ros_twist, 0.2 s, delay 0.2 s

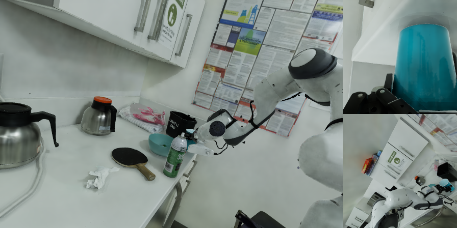R 661 -292 67, 69 -50 -53, 58 81 -1, 80. Camera 48 544 411, 69 -69 -22, -63 -72 29

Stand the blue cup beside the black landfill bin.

twist: {linear: {x: 0.000, y: 0.000, z: 0.000}, angular: {x: 0.00, y: 0.00, z: 0.00}}
gripper: {position: 0.080}
